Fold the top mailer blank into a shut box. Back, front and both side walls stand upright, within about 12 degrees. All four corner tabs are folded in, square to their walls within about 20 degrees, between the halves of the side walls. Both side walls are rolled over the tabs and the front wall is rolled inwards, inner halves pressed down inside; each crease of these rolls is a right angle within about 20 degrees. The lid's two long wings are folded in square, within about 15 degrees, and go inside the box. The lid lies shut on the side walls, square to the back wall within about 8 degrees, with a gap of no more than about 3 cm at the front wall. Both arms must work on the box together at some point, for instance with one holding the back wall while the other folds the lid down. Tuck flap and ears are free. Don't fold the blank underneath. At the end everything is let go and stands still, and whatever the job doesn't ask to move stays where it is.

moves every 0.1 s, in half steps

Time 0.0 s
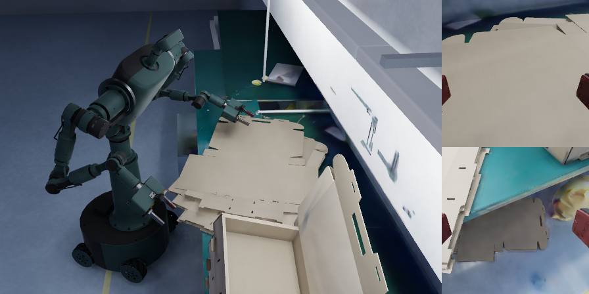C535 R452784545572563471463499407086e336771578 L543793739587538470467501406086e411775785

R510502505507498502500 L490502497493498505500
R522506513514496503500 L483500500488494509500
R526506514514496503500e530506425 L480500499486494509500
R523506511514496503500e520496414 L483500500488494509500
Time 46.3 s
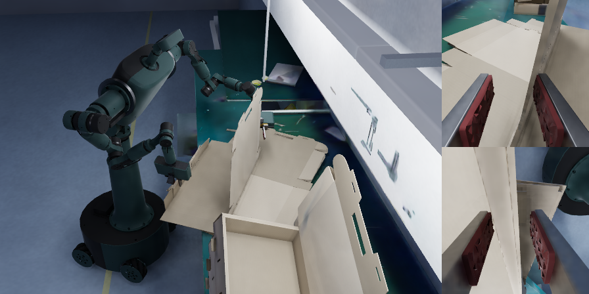C535 R452805619509596525407499536025e387773623 L551783680506534406401492491026e494763798

R496476489511498496500 L512504526500492511500
R497484492508500497500 L508502516500494506500
R497484492506500498500 L504502511501496508500
R497478491509498497500 L505504513500494513500
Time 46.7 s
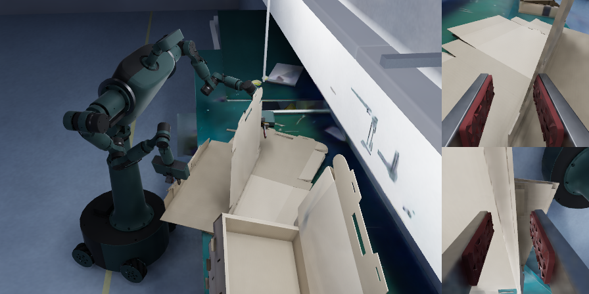C535 R452801617511595531407499536025e389773622 L553784684507535407402486487026e493762800

R498476488511498496500 L507506514500492513500
R498474488509498497500 L507504512500492513500
R500482494506498498500 L505502509500496506500
R506492487502496493500 L505504507501496508495
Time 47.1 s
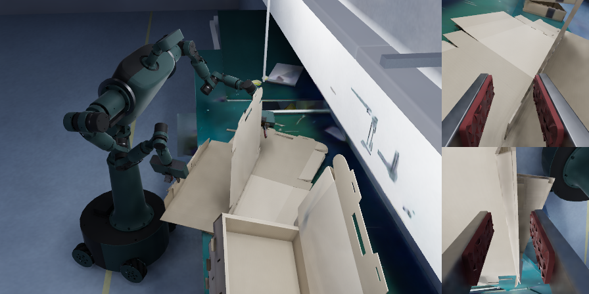C535 R451796615513592537406499534025e393773621 L554785686508536407404477482026e493761801

R511496479500492489500 L504506505501492515495
R513496476500490489500 L505504507499492515500
R513494478500492489500 L503504508500492513500
R515496477500492489495 L504506505500492513500
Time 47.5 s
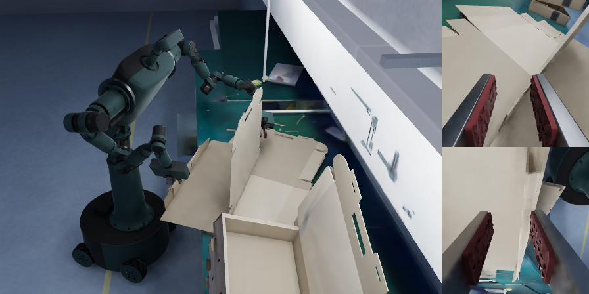C535 R454795610518590539404507527024e395775617 L554787688510538408410465476022e492761803

R517498477500490487495 L505508507500492513500
R517500477498492488500 L505506507500492513500
R515500477498492488500 L505506507500492513500
R510498486499494492500 L503502503499496509500
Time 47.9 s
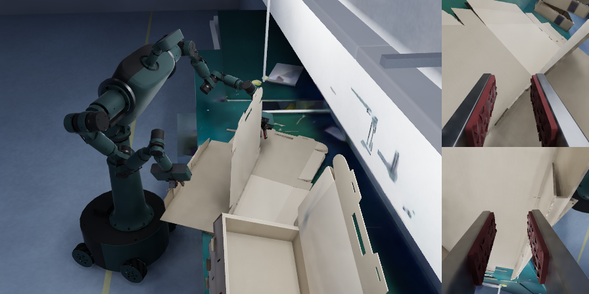C535 R457795606523589539404516521021e396777612 L555788689511539409415455471022e492761803

R510498486500494494500 L504504505501496508493
R516498479498490490500 L505504507500492513493
R516498475498490488500 L505504507500492513500
R514498476498492488500 L502504506500492513500
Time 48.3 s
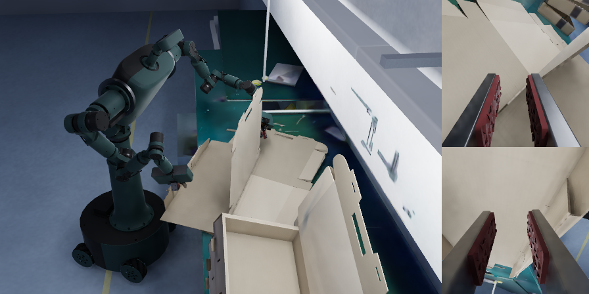C535 R460794601528587540404524515021e397778608 L555789690511540409422447467016e492760804

R511500483499496492500 L504502505501494508500
R512500485500494494495 L504504505501496508500
R514498480498490490495 L504504505500494513500
R515498477498490488500 L505506507500492513500
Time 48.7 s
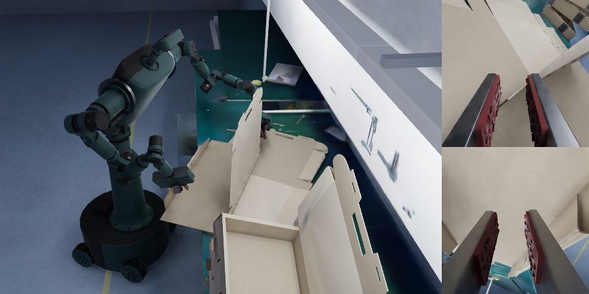C535 R463794598532586541405530510018e398779605 L555790691512541410428441464016e492760805

R515498477498492488500 L505506507500492513500
R511498483499496492500 L501504504499496509500
R512500485500494494500 L503502503499496509494
R514500480498490490500 L504504505500492513494
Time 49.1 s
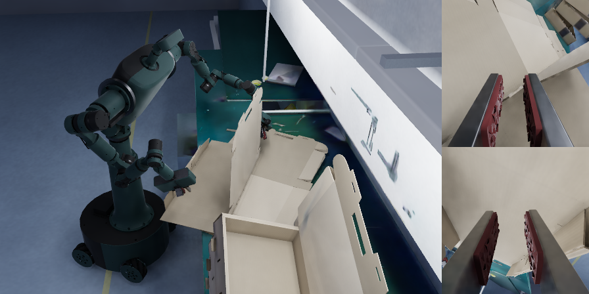C535 R466794593536583542408538504017e398780601 L556791692512543410436434460012e492759805

R514498476498490488500 L505504507500492513500
R515498477500492487500 L505504507500492513500
R512498485499494492500 L503502503501494508500
R512500487500494494495 L503506501501496508500
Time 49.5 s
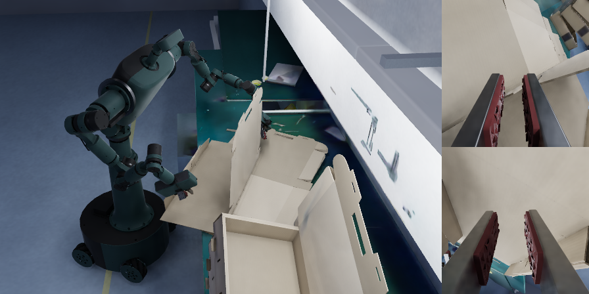C535 R469794589540581543410544499017e398781597 L557792693513544411444429457011e492759806

R519502482499492492495 L503508501500494513500
R520504480498492490500 L503506501500492513500
R521504482498492490500 L503508501500492513500
R513502489500496494500 L503506501501496508500
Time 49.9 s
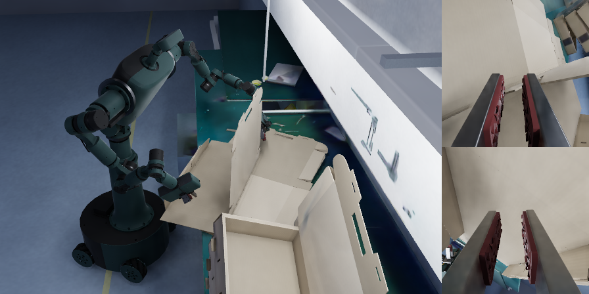C535 R473794586543578545414551493013e399782592 L556794693512546412455424454011e493759806

R513502489500496494500 L502506499500496506500
R518504485499494492500 L502508499500492511500
R522506484498492490500e495504470 L502510499499492515500
R522506484498492490500e495504468 L502508499500494513500
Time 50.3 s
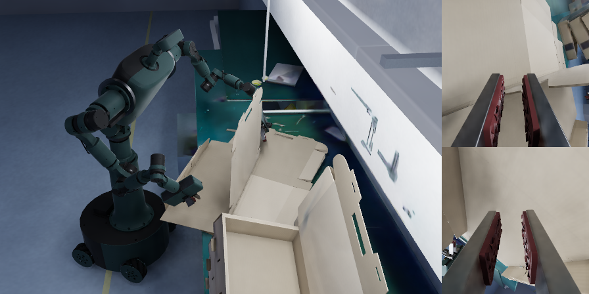C535 R477796582546575547418557489013e399782589 L557796694513548413465420451011e493759805

R512504487500496494500 L502504499501496508500
R513504489500496494500 L502506499499494509500
R520504486499492492500 L502508499500492513500
R522504484499492492500 L501510497500492513500
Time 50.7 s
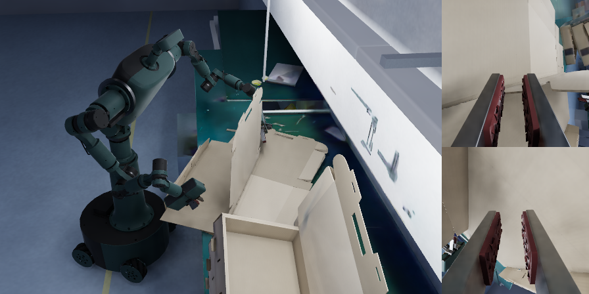C535 R481797580548573549422561485013e399783585 L557798694513549414475418449011e493759805

R522504484498494490500 L503510497500494513500
R515502488500496494500e494502477 L502506499501496508500
R513504489500494494495e494500472 L504502499499494509495
R520506484497492491495 L502508499500492513495
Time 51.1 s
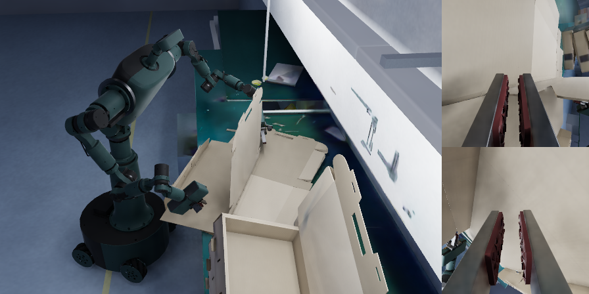C535 R485798577550570550427566481009e399783580 L557800693513550414485416448005e494759804

R522504484499494492500 L501508497500494513500
R522504484499492492500 L504510499500494513500
R515504488500494494500 L504506499499494509500
R515502488500496494500e494500477 L501504497499494509496
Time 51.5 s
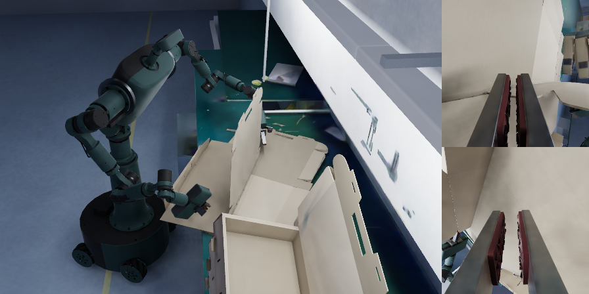C535 R489799574552568552432570477008e400782577 L558801693512551415495415448001e494759803

R518504485498494490500e495498470 L501508497500494513500
R519506482498492490500 L502510499500494513500
R522504484499492492500 L502508499500492513500
R515502488500496494500 L502504499501494508500
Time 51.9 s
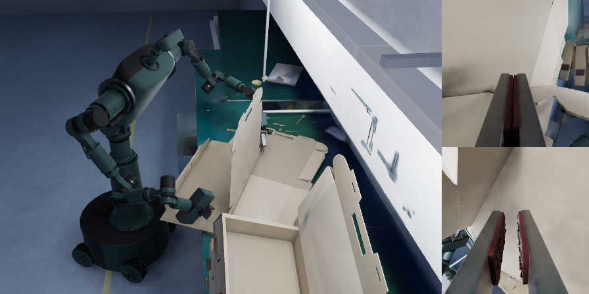C535 R493800571553565554438574473008e400781572 L558803693511553416507415448000e495760802

R515502488500496494500
R520504486499494492500e500494470
R522504484498494490500e498494465
R519506482498492490500
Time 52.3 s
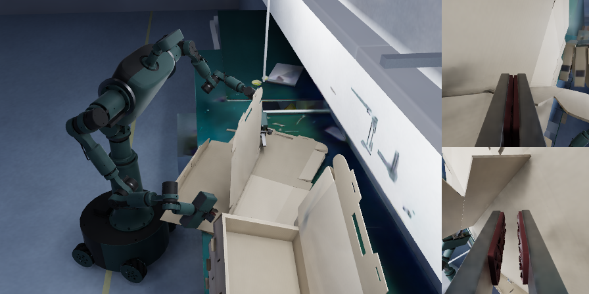C535 R497801568555562556445577470008e401781567 L558803693511553416508415448000e495760802

R515502488500494494500
R515502488500496494500
R520504486499494492500
R522504484499492492500e505490466
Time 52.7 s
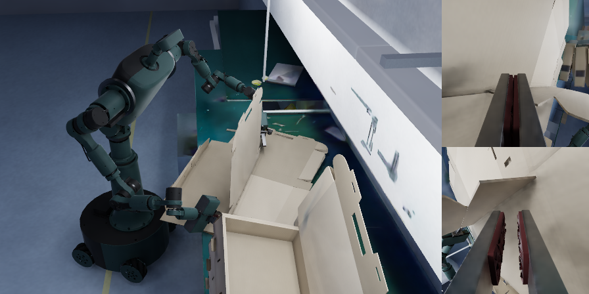C535 R501802565556559559451580467008e403779564 L558803693511553416508415448000e495760802

R522502484498492490500e501488461
R512504487500496494500
R514502491501498496492
R518502491499496496492
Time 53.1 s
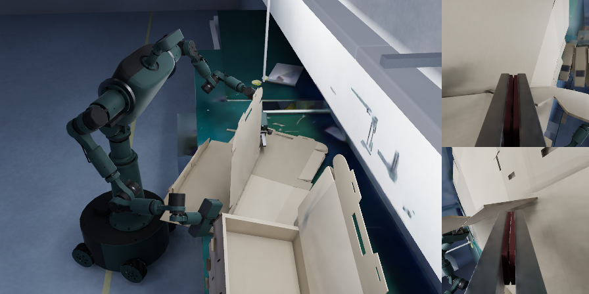C535 R504803563556557560455582465000e404778559 L558803693511553416507415448000e495760802

R521500492499496496500e505488473
R519500493501496496500e500488470
R514502493501496496500
R512502493
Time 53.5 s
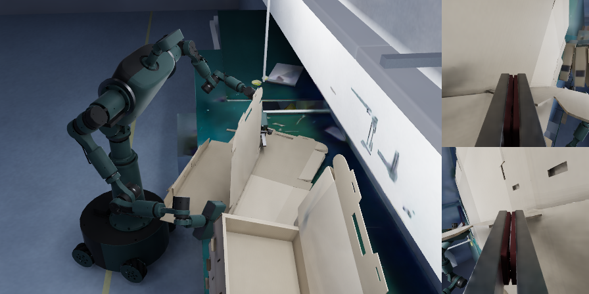C535 R508803561556555562459583463000e405775554 L558803693511553416507415448000e495760802

R509500497499498498500
R509498497e497492480
R511498496499500498500e494490477
R509502497499500498500
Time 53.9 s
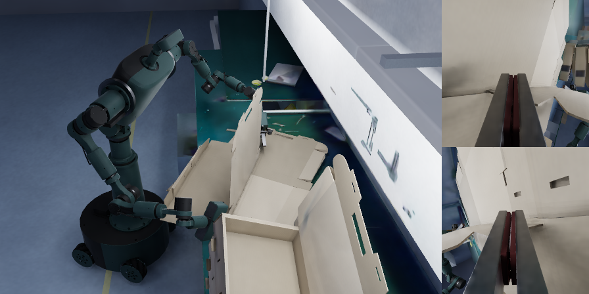C535 R510804560557555562460584462000e406774551 L558803693511553416507415448000e495760802

R508500499
R508498497501498497500
R508500497
R508500499e498492482
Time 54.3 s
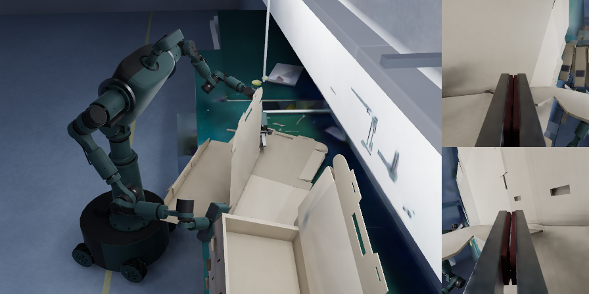C535 R512804560557554562462584462000e407773550 L558803693511553416507415448000e495760802

R508498499499498498500e496490478
R507500495
R508500497
R508500497
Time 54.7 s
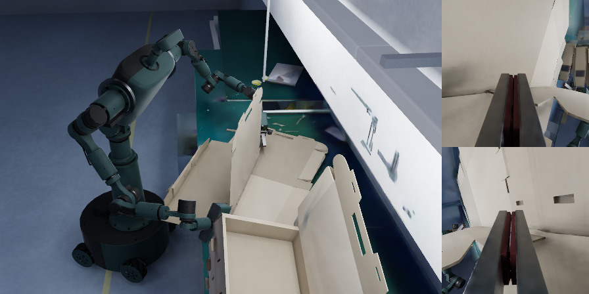C535 R513804560557554563462584462000e407772548 L558803693511553416507415448000e495760802

R508498497
R508498497499498498500
R508500499e499492485
R506500500e496492484
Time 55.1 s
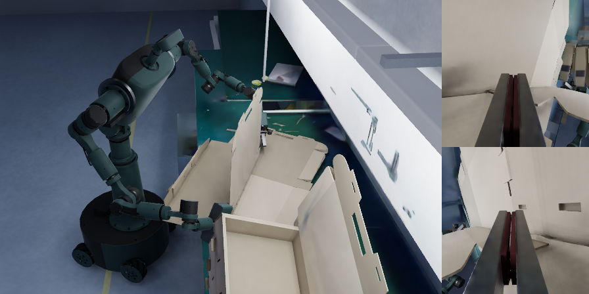C535 R515804560557553563463585461000e408770547 L558803693511553416507415448000e495760802

hold
hold
hold
hold
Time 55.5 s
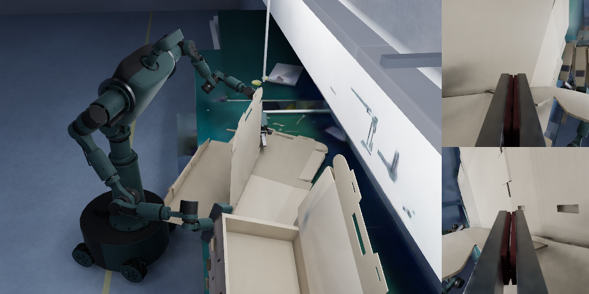C535 R515804560557553563463585461000e408770545 L558803693511553416507415448000e495760802

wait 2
R502500506499500498500 L498502488
R504500511 L495502476499502498500
R504500516 L496502472
R504502518500502500500 L497502474
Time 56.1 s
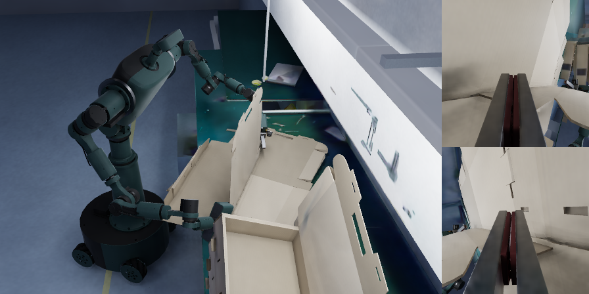C535 R516804561558553562464585461000e408770546 L557804688511553416506415447000e496761799

R502502510 L498500484
R500502511 L496502482500502500500
R500500517500502500500 L492502477
R500500517 L490500474500502500500
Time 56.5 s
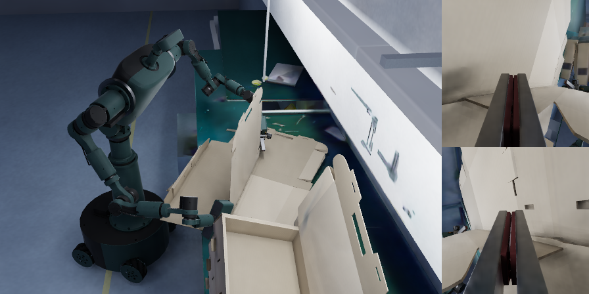C535 R516804564558553561463585462000e406771547 L555805684510553416506415447000e496762796

R499502515e489502498 L492502477
R488502515e479504495 L484500491
R478502516 L475500501
R477502513 L474502503
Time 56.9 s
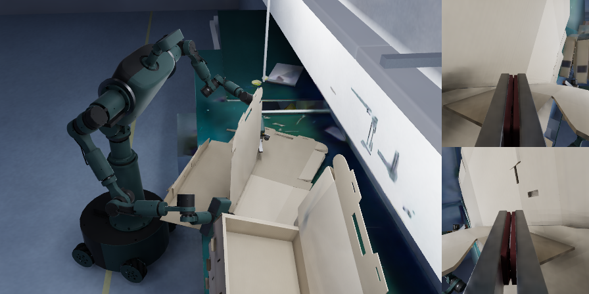C535 R514804568558553562463585462000e403773548 L552804681509553416506415448000e495763796

R477500513 L474504503
R476500515 L472502504
R483502511 L478502504
R483502513 L479502501
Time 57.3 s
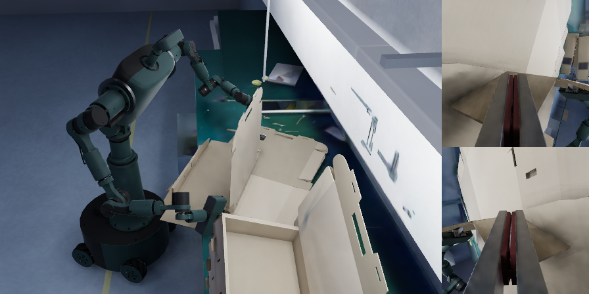C535 R509804571558553562463585462000e398775549 L547805682509553416506415448000e491765798

R481500518 L476502498
R480502520 L471502498
R479502518 L471502498
R479500518 L471502498
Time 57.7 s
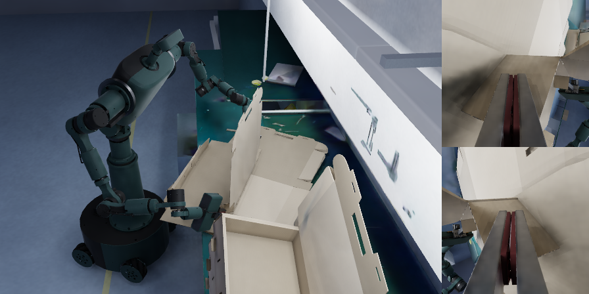C535 R505804574559553562463585462000e394776550 L542805681509553416506415447000e488766799

R486500514 L480502499
R494502517 L485502493
R494500525 L482500485
R493502526e484502504 L479500484
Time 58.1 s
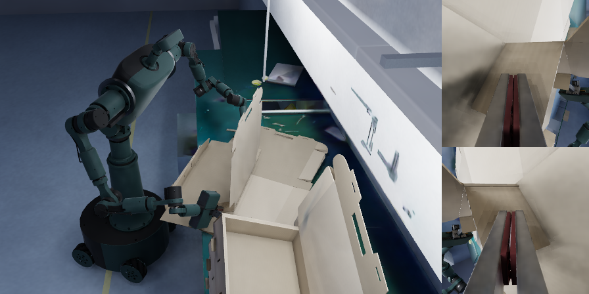C535 R503804578559553561463585462000e391777552 L538805680510553416505415447000e486768799

R495500527e486502503 L479500482
R495500527 L479502482
R496500518 L484502487
R487496505 L486496503
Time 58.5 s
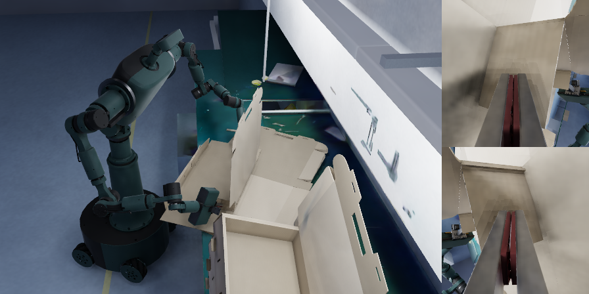C535 R502804582559553561463585462000e389778553 L534805677510553416505415447000e484770797

R478492497 L485492516
R474492499 L482492520
R473492497 L482492520
R482496496 L488496513
